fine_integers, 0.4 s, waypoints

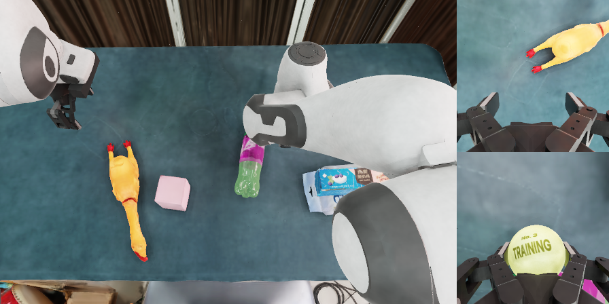R 559 -97 49, 1 0 -100, -100 -9 -1, 63. L 508 385 203, 0 0 -100, -100 6 0, 85. Camera 133 11 875, 39 4 -92, 7 -100 -1
55903,-9686,4946,-23192,21093,-32,6337,50777,38493,20341,21474,-22890,-30,8497

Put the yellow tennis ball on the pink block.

55659,-9692,8416,-23214,21101,-7,2362,50766,38507,20329,21451,-22846,139,8500
